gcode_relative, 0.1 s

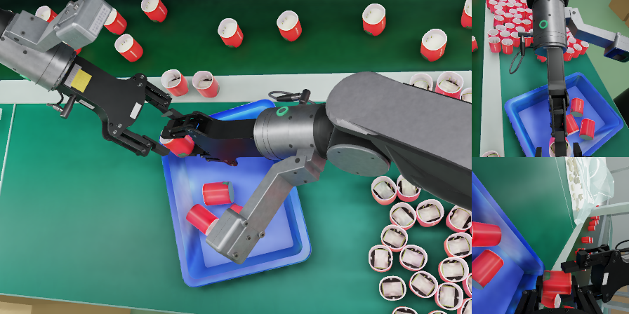R 329 55 87, 8 90 -44, 30 40 87, 35. L 340 77 98, -30 -66 -69, -95 20 23, 44. Camera 158 -199 707, 23 27 -93, 9 -96 -26

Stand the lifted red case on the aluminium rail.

T1 G91 G1 X0.0 Y0.0 Z0.0 A0.0 B0.0 C0.0 S15.9
T2 G91 G1 X0.1 Y-2.0 Z-1.8 A0.0 B0.0 C0.0 S41.1
